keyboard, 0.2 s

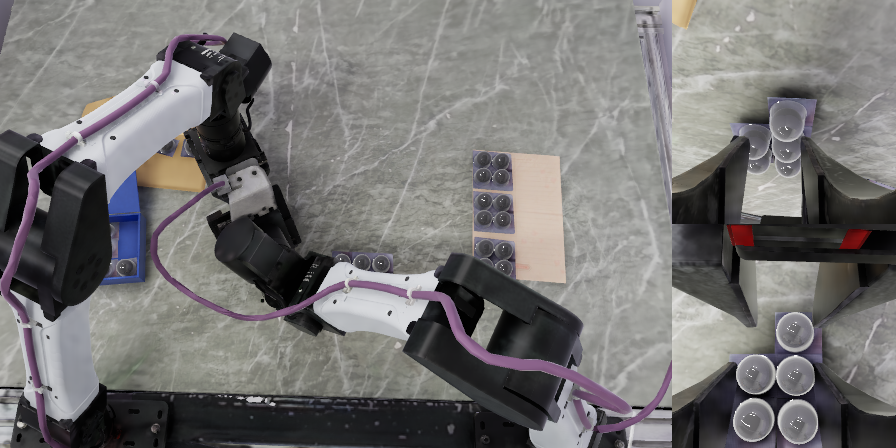R -116 801 280, -39 51 77, 89 -1 46, 50. L -130 782 320, -4 100 -3, 89 5 45, 33. Camera 833, 1 94 33, 100 -1 0

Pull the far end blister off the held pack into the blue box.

R> x5 L> a1 f2 s1 x1
